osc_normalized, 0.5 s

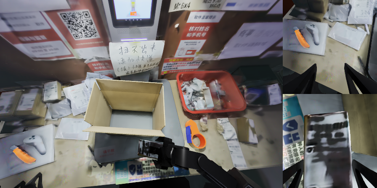R 386 51 77, 16 49 -86, 97 -24 4, 87. L 305 529 202, 64 30 -70, 43 -90 0, 52. Camera 393 145 714, 44 -4 -90, -3 -100 3

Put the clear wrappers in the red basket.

[-0.004, -0.005, 0.005, 0.007, 0.001, 0.002, -0.77, 0.000, 0.000, 0.000, 0.000, 0.000, 0.000, -0.04]
